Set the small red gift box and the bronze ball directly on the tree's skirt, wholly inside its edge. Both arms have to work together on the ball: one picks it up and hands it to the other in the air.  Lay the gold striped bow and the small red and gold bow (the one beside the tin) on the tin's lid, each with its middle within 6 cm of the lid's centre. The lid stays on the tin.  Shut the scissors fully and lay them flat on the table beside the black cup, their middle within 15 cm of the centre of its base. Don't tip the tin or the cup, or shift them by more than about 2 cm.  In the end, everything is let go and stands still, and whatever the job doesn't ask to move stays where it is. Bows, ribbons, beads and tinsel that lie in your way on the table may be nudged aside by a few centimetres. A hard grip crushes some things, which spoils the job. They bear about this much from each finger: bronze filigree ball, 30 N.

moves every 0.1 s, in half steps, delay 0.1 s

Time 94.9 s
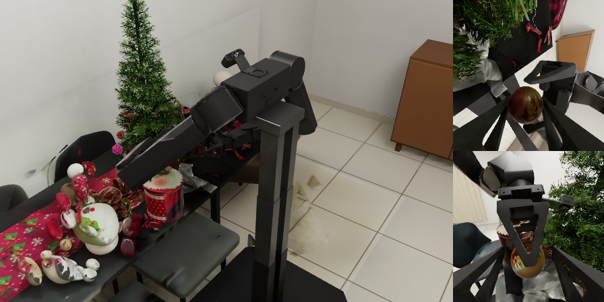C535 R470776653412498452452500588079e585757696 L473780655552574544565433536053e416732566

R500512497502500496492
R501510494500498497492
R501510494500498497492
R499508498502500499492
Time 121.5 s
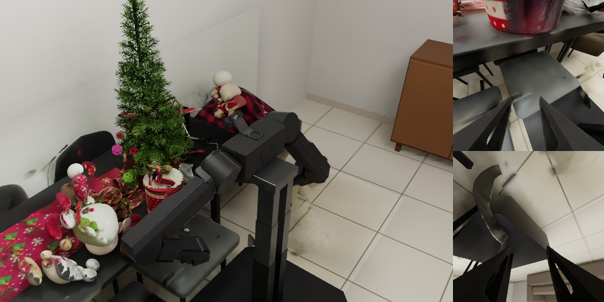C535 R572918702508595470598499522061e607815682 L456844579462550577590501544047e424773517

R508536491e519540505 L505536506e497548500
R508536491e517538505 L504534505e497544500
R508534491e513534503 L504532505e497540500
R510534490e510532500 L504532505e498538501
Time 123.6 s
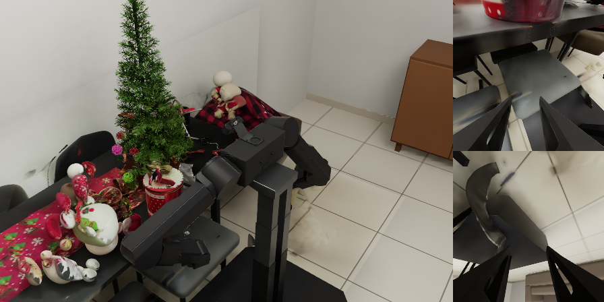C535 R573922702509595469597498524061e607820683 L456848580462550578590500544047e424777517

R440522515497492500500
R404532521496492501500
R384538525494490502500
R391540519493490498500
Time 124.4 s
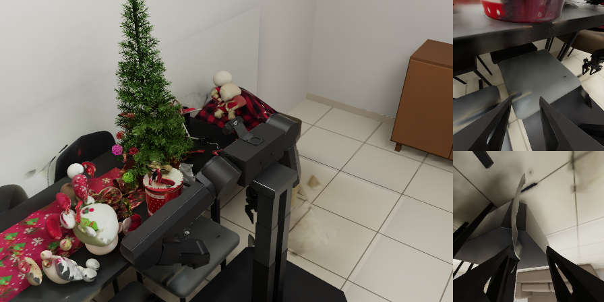C535 R540933708514593466592500539061e575830693 L456848580462550578590500544047e424777517

R465550485496498495495
R485552476498504494495
R503544475497504493492
R502530477497504493495
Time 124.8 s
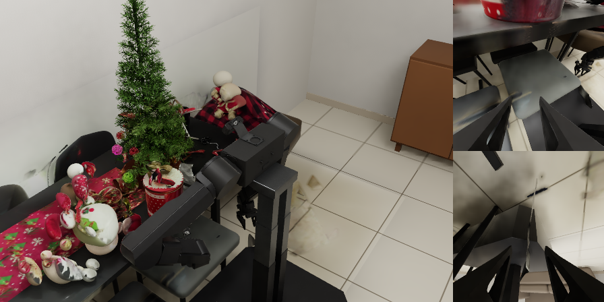C535 R531943705515593466591501542054e555831694 L456848580462550578590500544047e424778517

R501516492499504493500
R506504498498502494500e496508498
R504504502e517510496
R480502488496518508500
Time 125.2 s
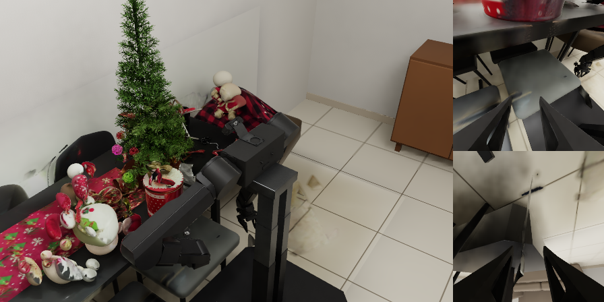C535 R533946705521592467588496547050e545831694 L456849580462550578590500544047e424778517

R491500489497508500500
R483502498499504506500e493498508
R487500500e487494513
R501498504
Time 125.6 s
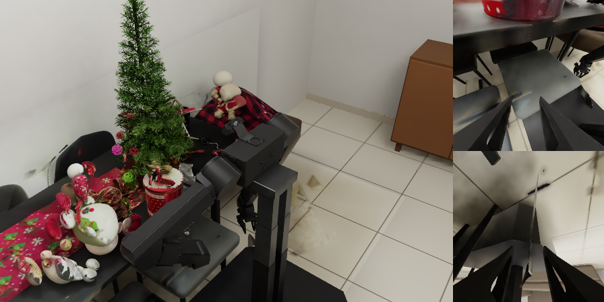C535 R532946703516592464591500541050e547832693 L456849580462550578590500544047e424778517

R493500501
R492502499
R494502499
R494502499
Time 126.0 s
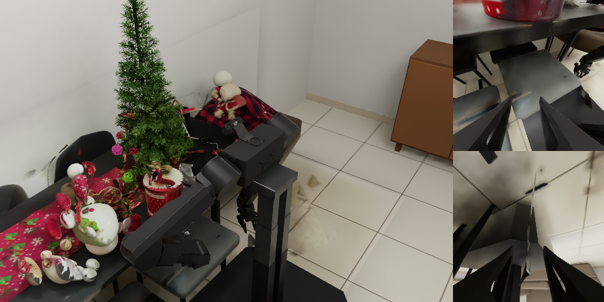C535 R532946703518592464591498541050e546832694 L456849580462550578590500544047e424778517

R496500498
Re505502503
hold
R507504502
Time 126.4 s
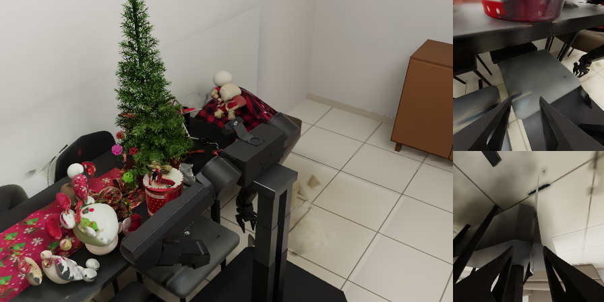C535 R530945703516592464592500540050e545831694 L456849580462550578590500544047e424778517

R509504498
R511502494e511504501
Re511504501
R492502496500506503500
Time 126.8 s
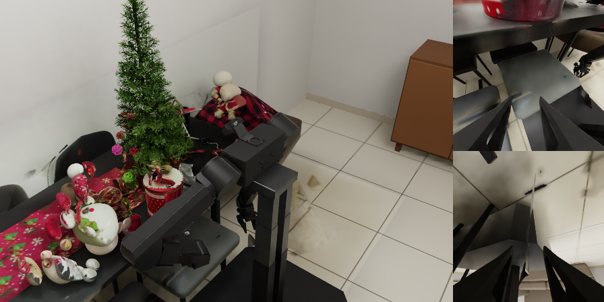C535 R532946703518592464591498541050e545831694 L456849580462550578590500544047e424778517

R503502503
hold
R504502499
hold
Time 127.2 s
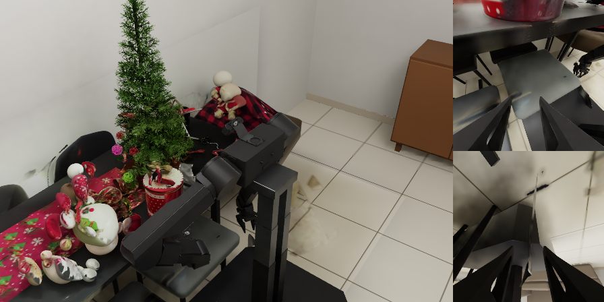C535 R531946704517592465591499541050e546831694 L456849580462550578590500544047e424778517

hold
R505510496500500500495
R509518495500500500495
R514524491500500500491
R509522495500500500494 L496506495
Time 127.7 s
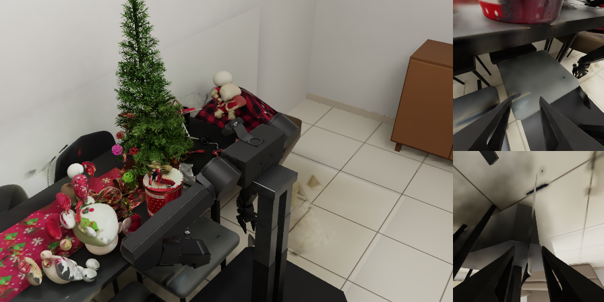C535 R532947703518592465591498541043e546833694 L457848581462550578590499544047e424778517

R512522496 L497504497
R504518499
R507518497500500500495
R506516498500500500495e487508506
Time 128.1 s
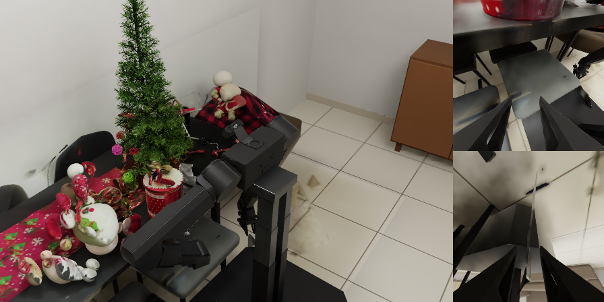C535 R533950702518592464591499541038e547835693 L457849580462550578590499544047e424779516

R506520495e488510504
R509520492
R495522497
R492516499500500500491
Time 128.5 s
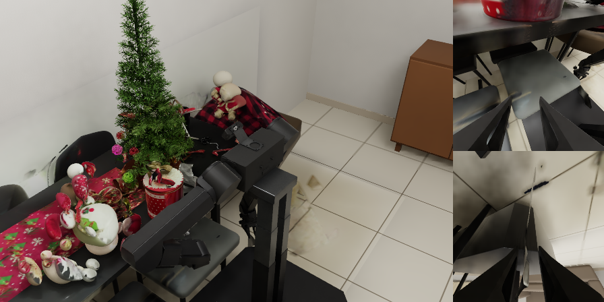C535 R535954700518592465591498541034e546838693 L456849580462550578590499544047e424779515

R493510498500500500491
R494504499500500500482
R491500502501500502484
R491500502501500502488e493496503
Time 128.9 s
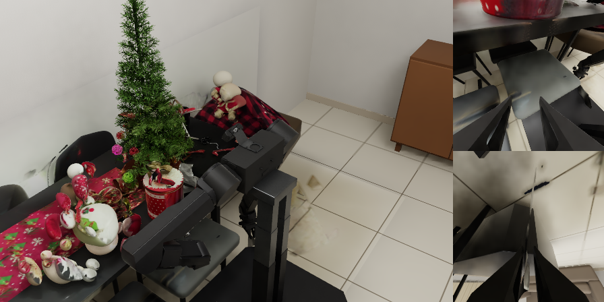C535 R535955700518592464591498541012e546839693 L457849580462550578590499544047e424780515

R495500504501500502493e485492507
R517498517505484493500
R503498510
R500498510
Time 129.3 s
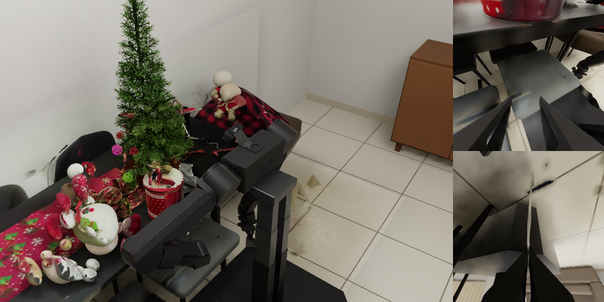C535 R533955699517592465591499542002e545839693 L456849580462550578590499544047e424780515

R507500502e496498501
R510502497e493498498
R514504501501490494499
R500502497
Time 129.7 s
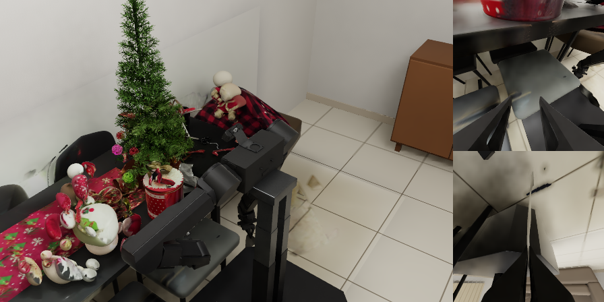C535 R533955700517592465590500543002e545839694 L456849580462550578590499544047e424780515

R507500502501506494499e503502495
R482500500e509504492
R459502482496518514499
R485500494
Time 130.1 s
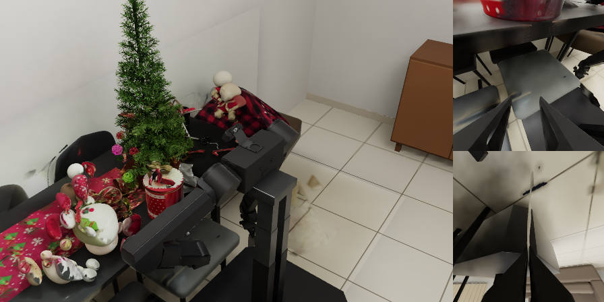C535 R535955702518592465592497540002e546839694 L456849580462550578590499544047e424780515

R498504491e492500496
R512504496e489498499
R526502507501492492498
R510500502
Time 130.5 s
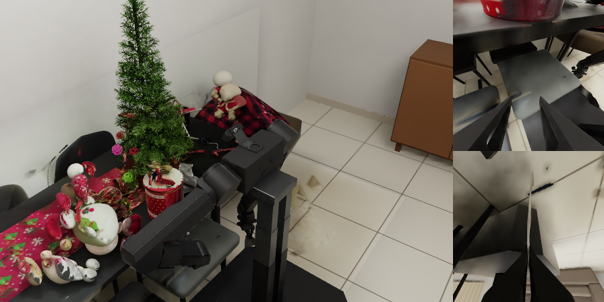C535 R533955699517592465590500543002e545839694 L456849580462550578590499544047e424780515

R505498509e503500497
R485498507e505500496
R480500498499506506498
R488500502
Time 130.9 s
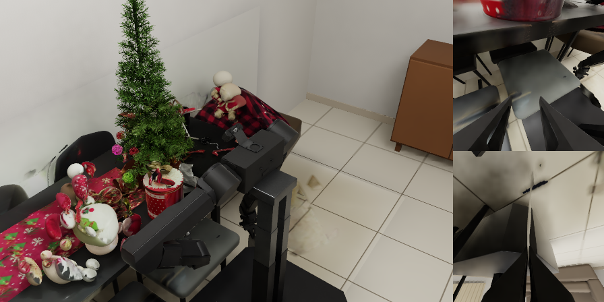C535 R536955700519592465591497541002e546839694 L456849580462550578590499544047e424780515

R493500501
hold
hold
hold
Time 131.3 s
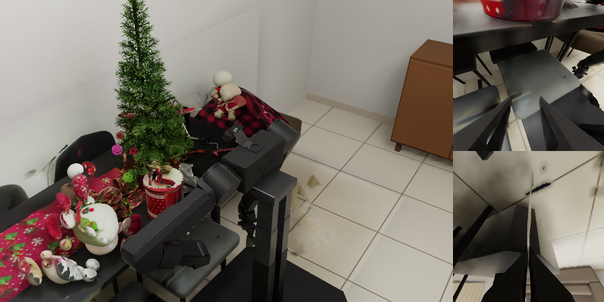C535 R534955700517592465591499542002e546839694 L456849580462550578590499544047e424780515

hold
hold
hold
hold
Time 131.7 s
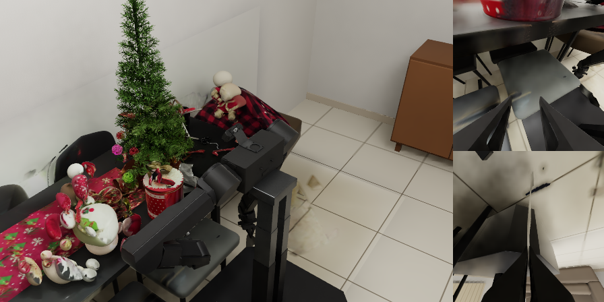C535 R534955700518592465591498542002e546839694 L456849580462550578590499544047e424780515

hold
R503502497
R503502497
R503502497
R505504496e493498498
R505504496
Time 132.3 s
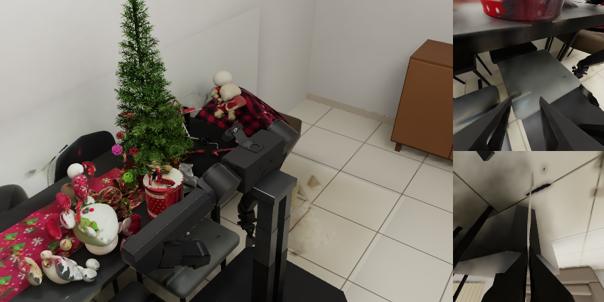C535 R533955701517592465591499542002e546839694 L456849580462550578590499544047e424780515

R506502498
R497500500
R496500501
R494500502
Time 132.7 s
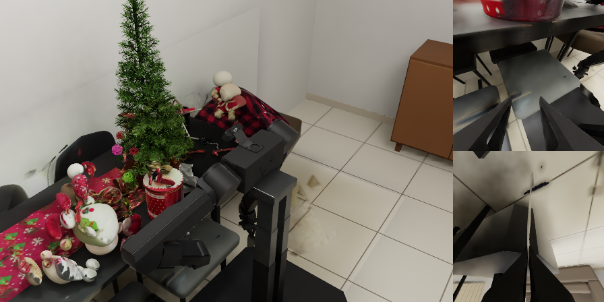C535 R535955700518592465591497542002e547839693 L456849580462550578590499544047e424780515

R494500502
R498486501
R501472502
R505458506502496509499
R513440523504498505499
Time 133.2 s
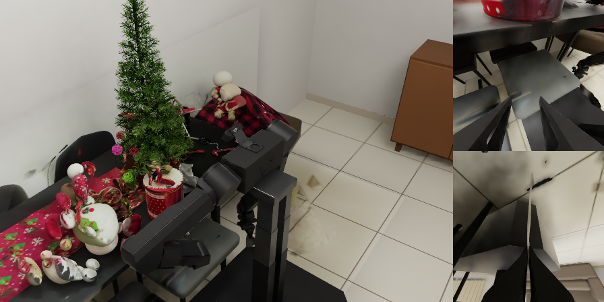C535 R534952697519591463591497541002e556841691 L456849580462550578590499544047e424780515

R505432525506496508499
R498432517505494509499
R529442497504484512499
R562452491509474514499
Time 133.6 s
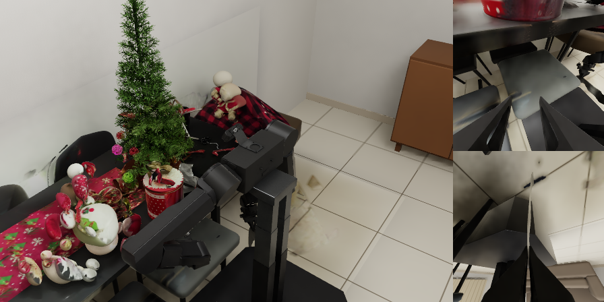C535 R537940700517592464591499542002e575839690 L457849580462550578590499544047e424780514

R603458478509466514499
R612458474511462517499
R606440479513456516499
R595424480511450514499
